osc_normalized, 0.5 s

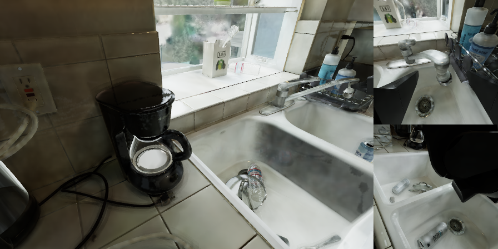R 522 -286 166, 90 -18 -40, -20 -98 -1, 79. Camera 332 633 411, 71 -46 -54, -55 -84 0

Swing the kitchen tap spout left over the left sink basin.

[0.131, -0.036, -0.068, -0.004, -0.001, -0.010, -0.34]
